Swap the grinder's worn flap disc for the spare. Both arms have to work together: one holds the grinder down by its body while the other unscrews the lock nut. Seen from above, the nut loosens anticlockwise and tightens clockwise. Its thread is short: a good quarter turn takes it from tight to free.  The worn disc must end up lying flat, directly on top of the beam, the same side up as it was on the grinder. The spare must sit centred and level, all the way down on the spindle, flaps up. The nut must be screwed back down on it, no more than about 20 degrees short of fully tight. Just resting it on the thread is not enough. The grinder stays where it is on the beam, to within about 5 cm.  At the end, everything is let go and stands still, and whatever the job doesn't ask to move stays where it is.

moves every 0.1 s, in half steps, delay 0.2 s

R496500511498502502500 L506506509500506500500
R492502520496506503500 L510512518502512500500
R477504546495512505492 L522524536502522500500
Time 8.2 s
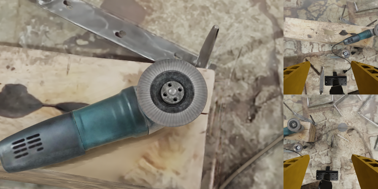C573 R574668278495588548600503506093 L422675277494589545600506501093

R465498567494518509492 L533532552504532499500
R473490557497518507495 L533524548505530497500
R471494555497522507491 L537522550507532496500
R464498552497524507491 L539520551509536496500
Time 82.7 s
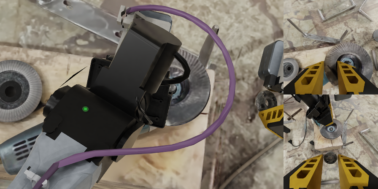C573 R535698309428568516523501597029 L496718322509585553597506475026

L480440512511496494490
L465440520511492494490
L450440527511490494490
L445440530511488494490
L447440529511488496490
L449440529514488497490
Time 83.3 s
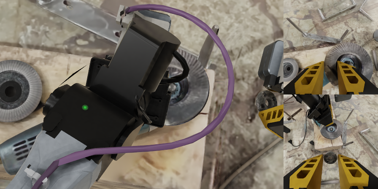C573 R535698309428568516523501597029 L496718322510585552597504475026

L448438527514488499490
L448438527515488501490
L448438527517486503490
L454438526517488503490
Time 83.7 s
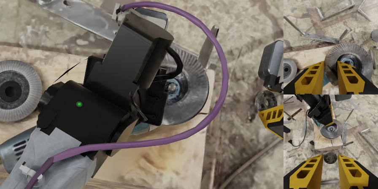C573 R535698309428568516523501597029 L496719322512585550597502474026

L460438523517490503490
L467440519517490503490
L473440516516492501490
L471440516515492501490
L476440513515494501490
L482440510516494501490
L482440510516494501490
L485440507515496501490
L491440504515496501490
L491440504516496501490
L491440504515496501490
L491440504515498501490
L491440506515498501490
L491440504515498501490
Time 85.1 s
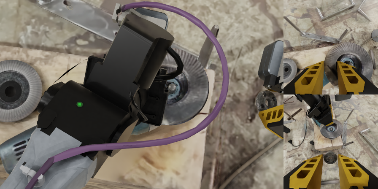C573 R535698309428568516523501597029 L496718322512585551597502474025

L491440504515496501490
L491442506514498499490
L491446506514498499490
L491456506510498498490
L497478505
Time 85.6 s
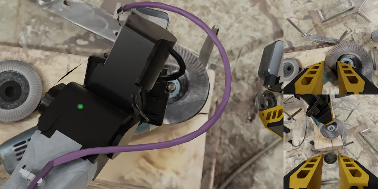C573 R535698309428568516523501597029 L495714322510583555597505476025

L504510501
L507532496492504500490
L509532494492504500490
L509532494492504500490
